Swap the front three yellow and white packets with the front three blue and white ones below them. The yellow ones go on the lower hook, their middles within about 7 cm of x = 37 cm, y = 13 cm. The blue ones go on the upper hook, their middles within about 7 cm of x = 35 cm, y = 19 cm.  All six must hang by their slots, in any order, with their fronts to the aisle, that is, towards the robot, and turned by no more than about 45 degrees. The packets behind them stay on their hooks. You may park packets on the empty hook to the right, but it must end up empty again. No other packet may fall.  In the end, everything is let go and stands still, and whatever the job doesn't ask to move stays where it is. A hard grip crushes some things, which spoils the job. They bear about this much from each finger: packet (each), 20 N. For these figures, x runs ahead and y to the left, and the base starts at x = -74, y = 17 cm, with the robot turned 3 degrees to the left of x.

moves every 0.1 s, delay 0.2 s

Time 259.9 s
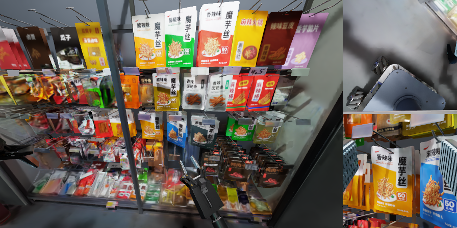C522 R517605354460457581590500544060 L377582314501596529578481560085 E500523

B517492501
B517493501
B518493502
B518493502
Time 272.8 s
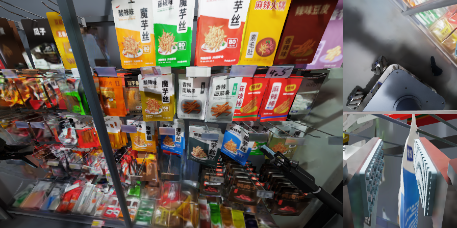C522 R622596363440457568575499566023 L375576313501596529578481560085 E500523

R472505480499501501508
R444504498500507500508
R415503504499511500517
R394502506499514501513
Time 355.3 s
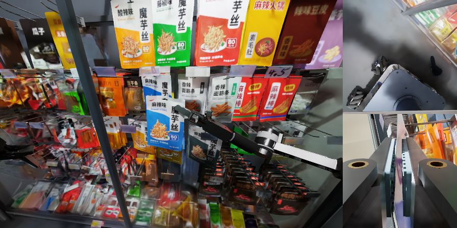C522 R504532354414459530523521595004 L375576313501596529578481560085 E500523

R474483522499500501500
R486488523
R496490522
R500488513
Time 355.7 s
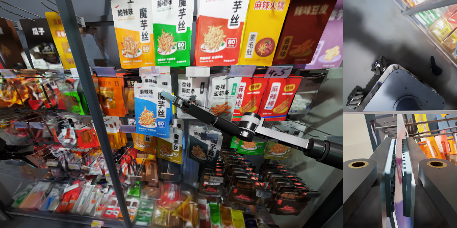C522 R489519364414459530521524595004 L375576313501596529578481560085 E500523

R500485504500501499500
R499481500501503499500
R498477497502505500500
R499486497501503500500
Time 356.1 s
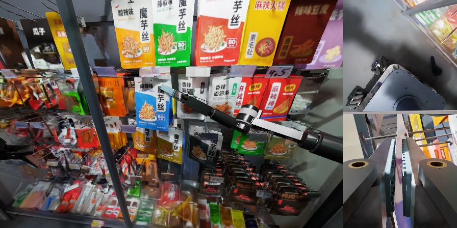C522 R489513369414459531523524594004 L375576313501596529578481560085 E500523

R500497499
hold
hold
hold
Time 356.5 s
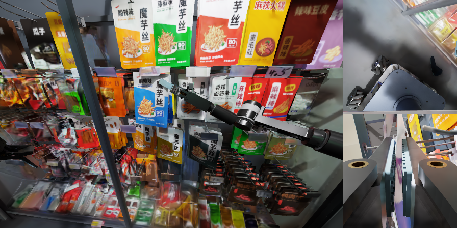C522 R488508367415459533526522594004 L375576313501596529578481560085 E500523

R501498504501501500500
R502496509501502500500
R502497510501502500500
R501499509502501499500
R501501508
R500503507502500500500
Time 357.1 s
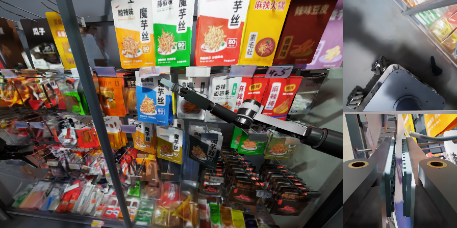C522 R489507372416459535529521594004 L375576313501596529578481560085 E500523

R500505507503501500500
R500507508503502499500
R501508511503501499500
R502508514504500499500
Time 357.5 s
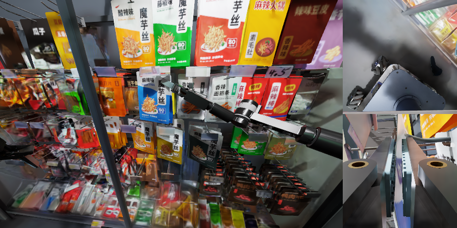C522 R490508375416458534530517594004 L375576313501596529578481560085 E500523

R502507517510501496500
R502505518516502494500
R501503510510501497500
R499501502
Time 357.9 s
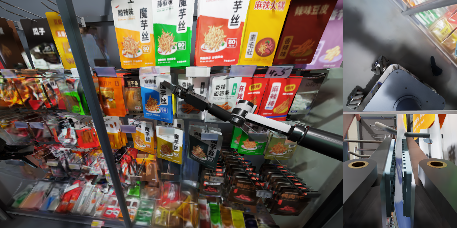C522 R491511382415458531532504595004 L375576313501596529578481560085 E500523

hold
hold
hold
hold
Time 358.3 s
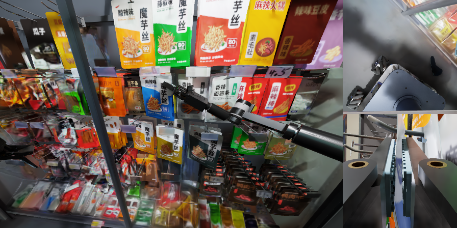C522 R491512383414458529532498595004 L375576313501596529578481560085 E500523

hold
hold
hold
R500500500500500500521
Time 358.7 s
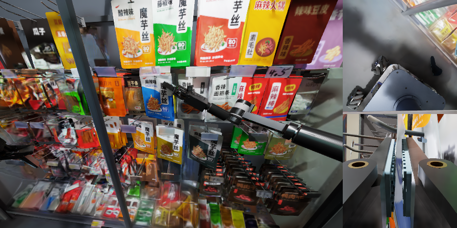C522 R491512383414458529532498595004 L375576313501596529578481560085 E500523

R500500500500500500521
R500500500500500500515
hold
hold
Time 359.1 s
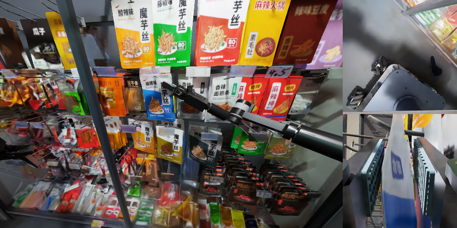C522 R491512383414458529532498595023 L375576313501596529578481560085 E500523

hold
hold
R509505496
R518510493
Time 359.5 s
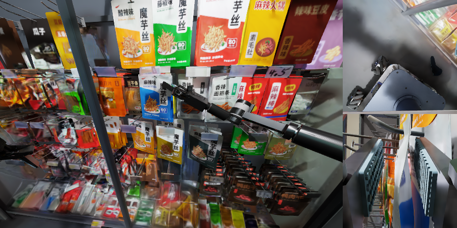C522 R491512383414458529532498595023 L375576313501596529578481560085 E500523

R529514492
R536517490
R529513473499502500500
R519508455498503500500
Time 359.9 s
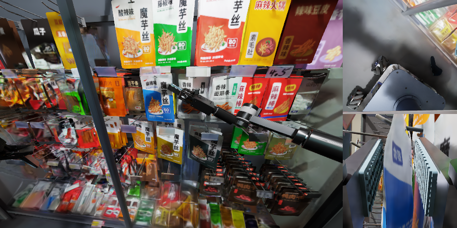C522 R500516380414457528532498595023 L375576313501596529578481560085 E500523

R496495453499504500486
R473484456499504500486
R456473475499508500490
R454469494500511501500
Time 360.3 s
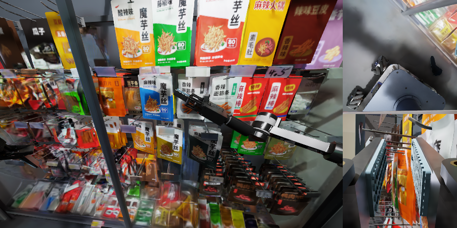C522 R504518365415458533537499593019 L375576313501596529578481560085 E500523

R466481497497505501500
R475486499497505502500
R477489505499509500500
R472487507497510502500
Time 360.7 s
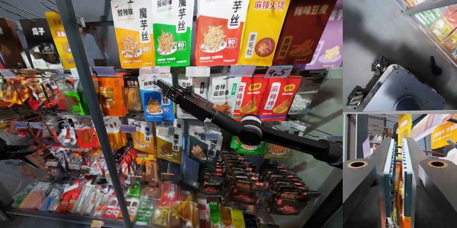C522 R487508357420458542547498588005 L375576313501596529578481560085 E500523

R476490506497509502500
R484498510497505501500
R489499514
R494499516
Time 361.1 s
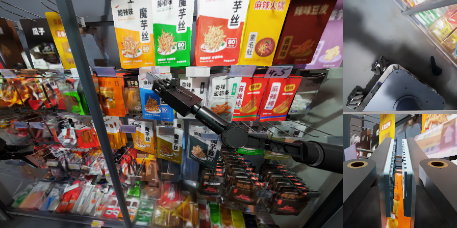C522 R477502360428457554561498580005 L375576313501596529578481560085 E500523

R497500517
R499500510
hold
hold
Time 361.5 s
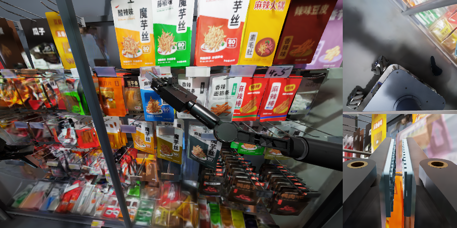C522 R475501368429457556562499578005 L375576313501596529578481560085 E500523

hold
hold
hold
hold
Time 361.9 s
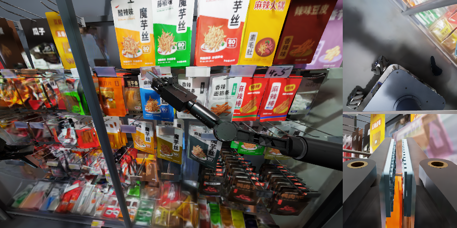C522 R475501369429457556563499578005 L375576313501596529578481560085 E500523

R506508484499495500500
R513515468499489500500
R527525474501489499506
R536531485502490499506
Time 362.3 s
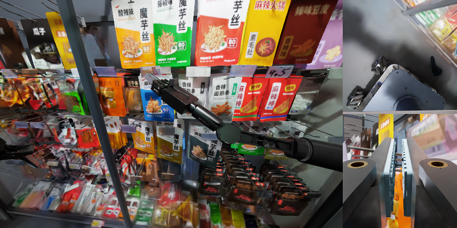C522 R475502365427457554559501581005 L375576313501596529578481560085 E500523

R523520494502495498505
R533529496502496498519
R527524494501496500518
R537534497502496499512
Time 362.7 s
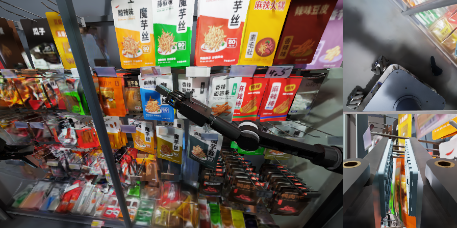C522 R487514356419458540544501590012 L375576313501596529578481560085 E500523

R545548489500494500518
R545557491502499498517
R536556488500500500530
R530556487500501500520
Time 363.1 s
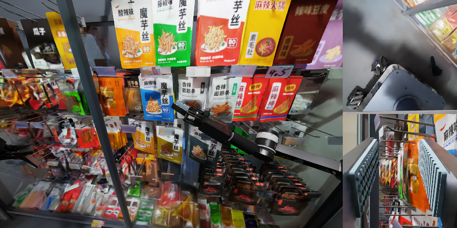C522 R502528353416458535538500592030 L375576313501596529578481560085 E500523

R516532493500500500513
R504508499
hold
hold
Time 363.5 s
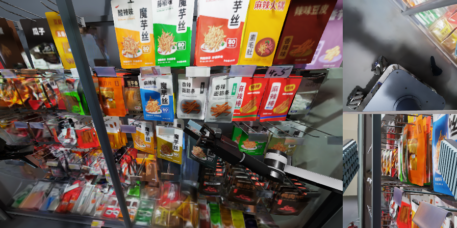C522 R514549348416458534538500593059 L375576313501596529578481560085 E500523

hold
hold
hold
hold
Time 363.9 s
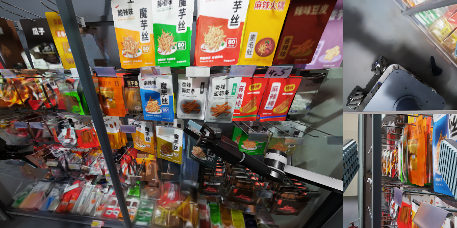C522 R514549348416458534538500593059 L375576313501596529578481560085 E500523

hold
hold
hold
hold
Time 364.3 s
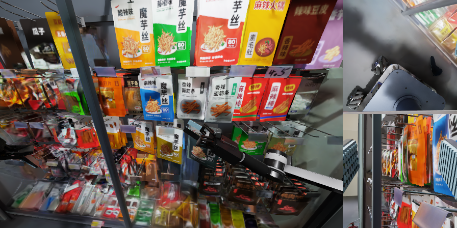C522 R514549348416458534538500593059 L375576313501596529578481560085 E500523

hold
hold
hold
hold
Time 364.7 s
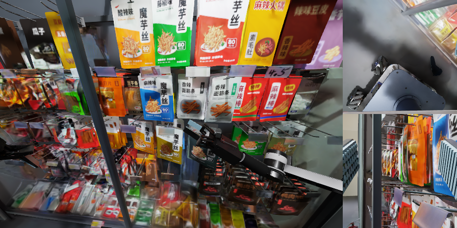C522 R514549348416458534538500593059 L375576313501596529578481560085 E500523

done
